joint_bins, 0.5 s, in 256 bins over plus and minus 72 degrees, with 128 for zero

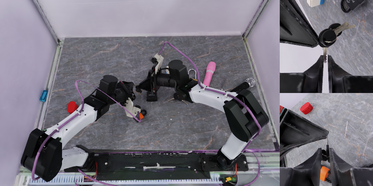R joints 36 99 58 23 -34 16, 320 58 167, 30 92 -25, 81 -39 -45, 14. L joints -29 71 40 -5 20 106, 320 99 155, 49 -67 -56, -31 46 -83, 6. Camera -160 37 979, 47 3 -88, 0 -100 -3

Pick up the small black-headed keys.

128 128 128 128 128 128 37 129 128 128 128 129 129 0
